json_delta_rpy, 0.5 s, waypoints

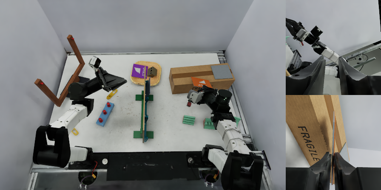R 346 -310 166, 88 33 -33, 41 -21 89, 3. L 277 103 350, 33 -90 27, -34 15 93, 23. Camera -161 5 959, 51 1 -86, -1 -100 -2

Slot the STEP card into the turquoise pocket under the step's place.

{"right": {"position": {"x": -71.0, "y": 74.8, "z": 47.7}, "rotation": {"roll": 14.1, "pitch": 20.5, "yaw": -23.4}, "grip": 0.00}, "left": {"position": {"x": 0.1, "y": -0.1, "z": 0.2}, "grip": 0.27}}
